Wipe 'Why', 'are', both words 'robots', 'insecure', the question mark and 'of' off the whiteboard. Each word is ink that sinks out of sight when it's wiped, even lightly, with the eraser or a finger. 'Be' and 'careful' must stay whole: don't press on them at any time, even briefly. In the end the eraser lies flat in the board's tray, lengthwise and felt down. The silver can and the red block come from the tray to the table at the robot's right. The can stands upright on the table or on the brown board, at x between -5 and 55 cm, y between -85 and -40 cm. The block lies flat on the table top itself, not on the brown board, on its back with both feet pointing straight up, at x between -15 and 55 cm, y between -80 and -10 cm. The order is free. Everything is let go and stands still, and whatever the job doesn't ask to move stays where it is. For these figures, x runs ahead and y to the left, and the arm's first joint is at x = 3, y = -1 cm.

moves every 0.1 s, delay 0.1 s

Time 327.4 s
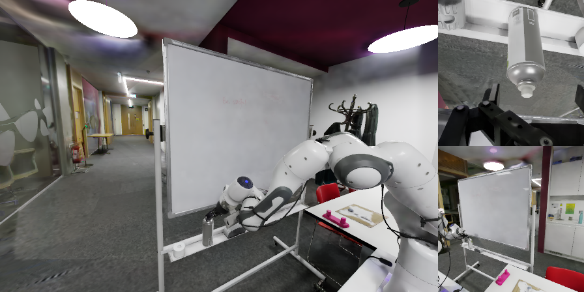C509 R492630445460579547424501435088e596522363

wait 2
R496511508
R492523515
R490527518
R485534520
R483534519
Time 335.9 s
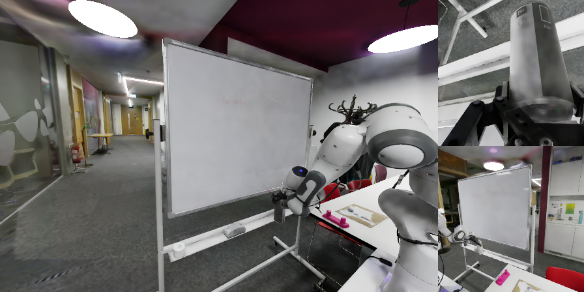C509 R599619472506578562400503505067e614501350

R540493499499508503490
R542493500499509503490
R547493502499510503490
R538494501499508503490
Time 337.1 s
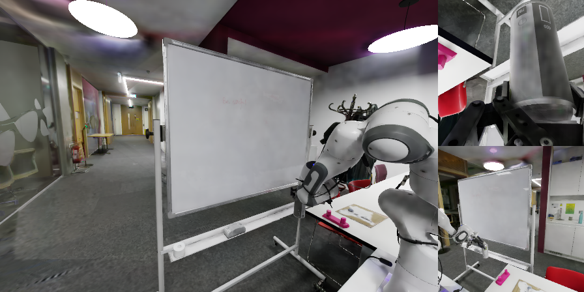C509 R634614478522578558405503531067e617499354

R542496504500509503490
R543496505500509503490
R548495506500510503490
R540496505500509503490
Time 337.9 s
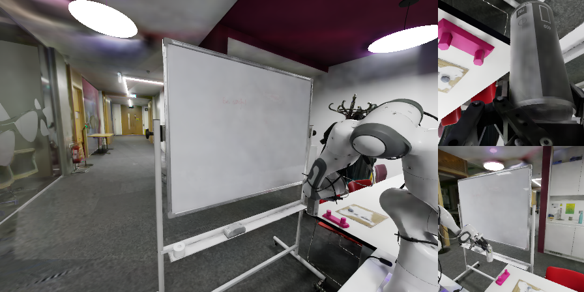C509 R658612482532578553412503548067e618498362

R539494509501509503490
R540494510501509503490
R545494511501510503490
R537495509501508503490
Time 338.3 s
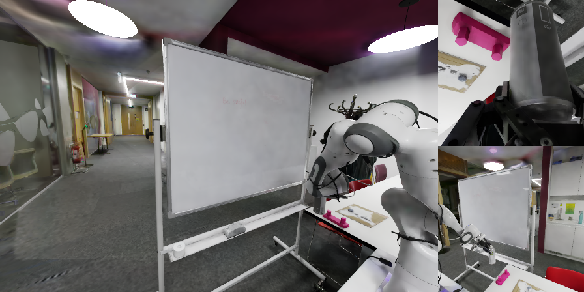C509 R669611484536578551416503555067e619498366

R537496510501508503490
R538497510501509503490
R542496511501510502490e508501525
R535496510501508502490
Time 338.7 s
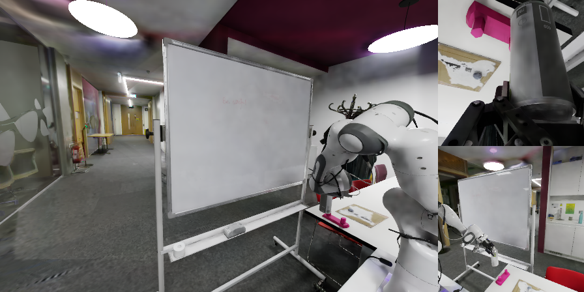C509 R682610486540579547422502563067e621498373

R538495511501509502490
R540495511501510501490
R546495512502511501490
R539495510502509500490
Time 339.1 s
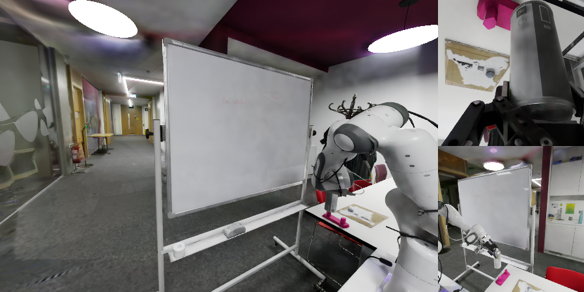C509 R693610489543579543428502570067e623499379

R541494510502509500490
R542494510501510500490
R547494512501511500490
R540494510501509499490
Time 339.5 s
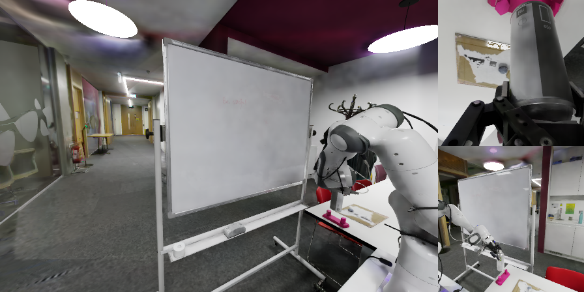C509 R705609491546580539435501576067e626500386

R542494511502510499490
R543494511502510499490
R548494512502512499490
R540494510502510499490
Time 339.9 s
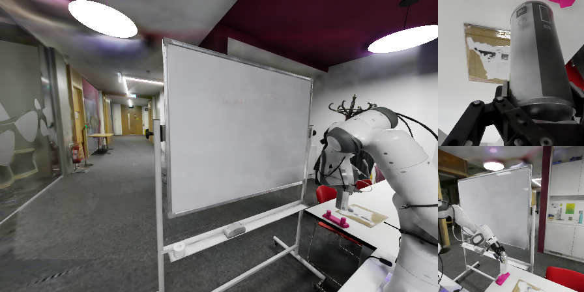C509 R716609493549580535441502581067e629502393

R542494510502511499490
R543494511502512499490
R548494512502513499490
R541493511503511499490
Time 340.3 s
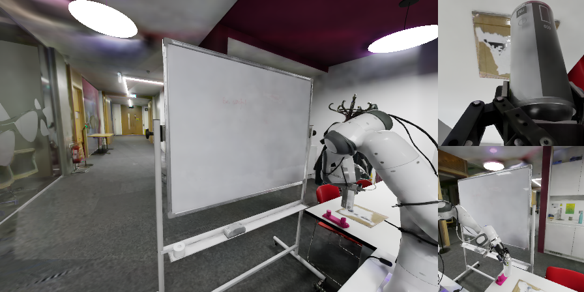C509 R728608495552580530448502585067e632504399

R543493511503511499490
R544494512503512499490e507520527
R549494513503513499490e509523530
R541494511503511499490
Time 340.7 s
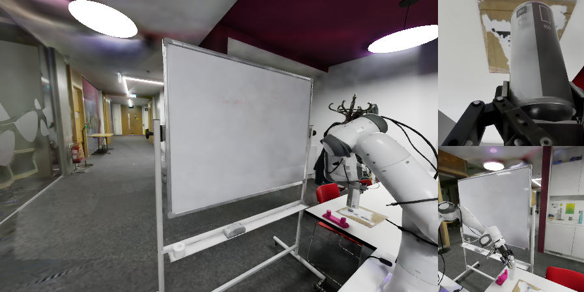C509 R740607498554580525456501590067e635508406

R541502511502510498490
R540511511502511498490
R536512510502510498490
R530521508502508498490
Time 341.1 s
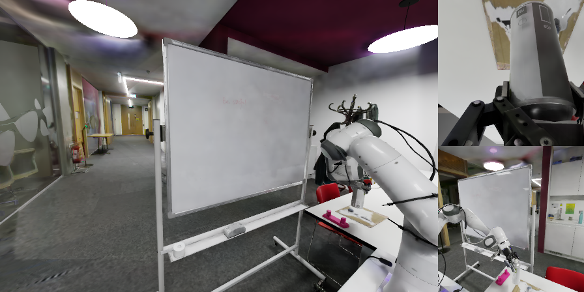C509 R750611500556580520463502593067e638514414

R522527507503507498490
R515520505503505498490
R511518505504504498490
R510514505505503497490
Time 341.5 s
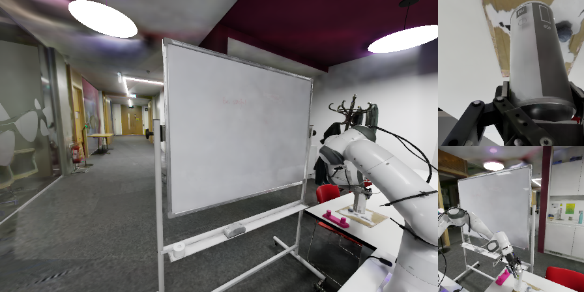C509 R753621500556581517466504594067e641520420

R509513505505503497490
R509506504505503497490
R510504504505503497490
R509502505505503497490
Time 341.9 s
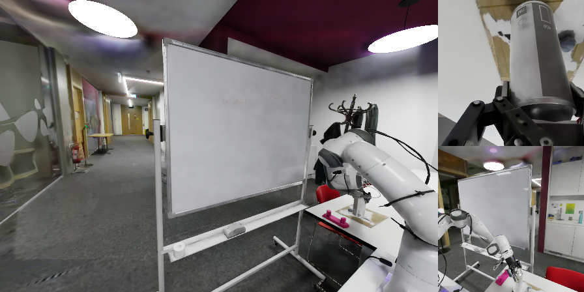C509 R753627500557581517467504594067e642523422

R509501505505502498490
R509500504505502498490
R509500504505502498490
R509499503505503498490
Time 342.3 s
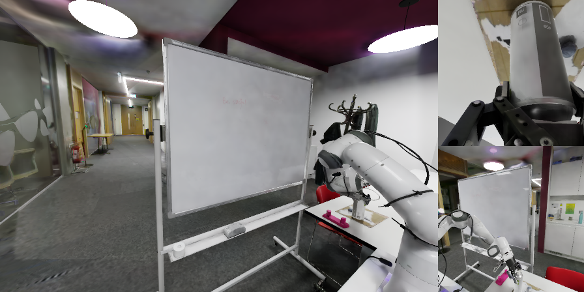C509 R753631500557581517467504594067e643525424

R509499504505502497490
R509497504505502497490
R509494504505502497490
R508494503504503498490
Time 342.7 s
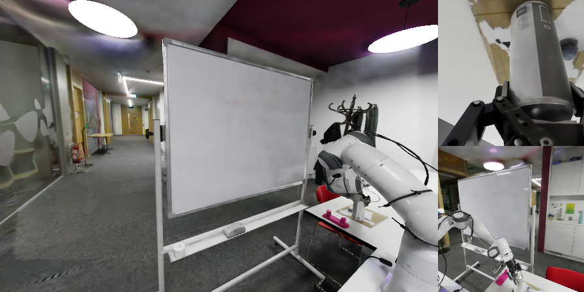C509 R754632501557580517467503594067e643526424

R507494502504503498490
R507494502504503498490
R507494502504502498490
R505494501503501499490
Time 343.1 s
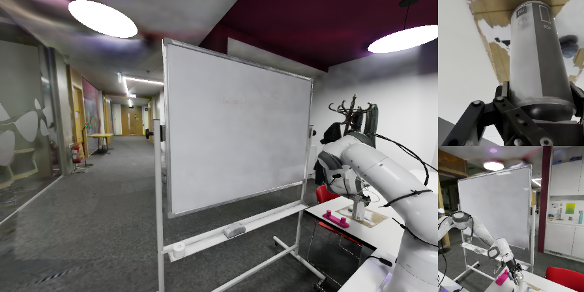C509 R755632501558579518468502595067e644527425

R503496501
R500497500
R498498500
R498499500
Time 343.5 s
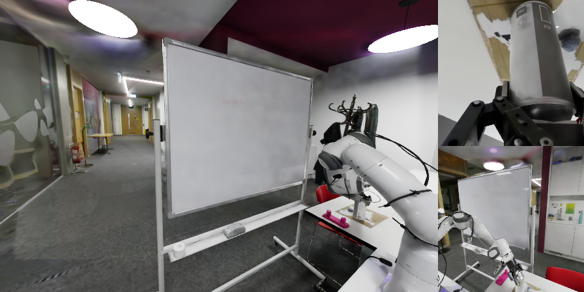C509 R756631501559578519469501595067e644527425

R497499500
R498499500
R498499500
R498499500
R498499500
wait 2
R500500498
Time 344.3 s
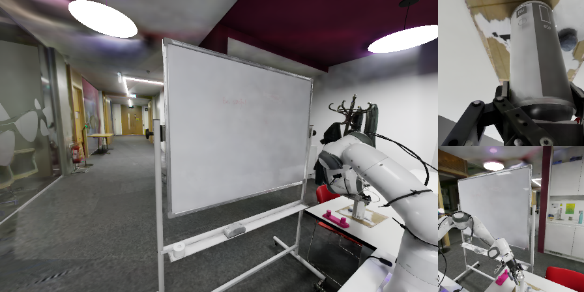C509 R755630502559579520469500595067e644526425

R500501497
R500501497
R500501497
R500500498
R500500498
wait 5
R499497500499500500521
